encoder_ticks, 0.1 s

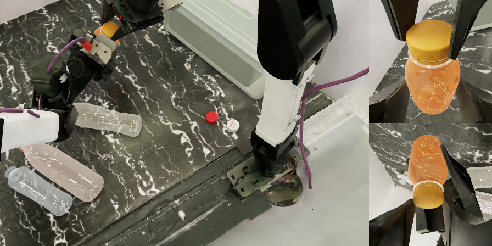R joints 14 98 87 -50 -11 100, 402 -140 186, 42 29 -86, -89 -5 -45, 39. L joints -42 127 69 58 17 31, 434 -114 119, 53 -85 0, -72 -46 -52, 57. Camera -116 -3 705, 40 -25 -88, -53 -85 0
2202,3168,3040,1482,1925,3183,39,1575,3493,2838,2705,2238,2398,57

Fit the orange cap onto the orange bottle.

2202,3162,3036,1483,1918,3206,32,1574,3491,2840,2705,2243,2398,47
